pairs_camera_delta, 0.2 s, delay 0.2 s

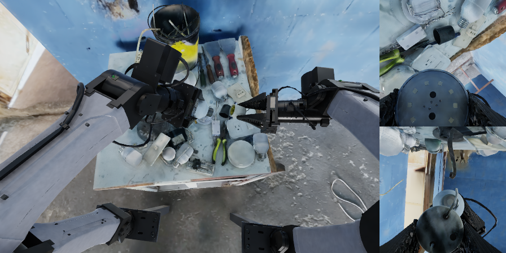R 144 -41 482, -91 -3 40, -17 93 -32, 35. L 19 -51 482, 57 4 82, 35 -92 -20, 53. Camera 613, -5 -38 -92

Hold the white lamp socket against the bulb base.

R: position x=-3 y=+5 z=-13 rotation rx=-3.0 ry=-2.4 rz=+1.5 grip=-35 | L: position x=+2 y=-3 z=+4 rotation rx=+0.6 ry=-0.4 rz=-0.6 grip=-10
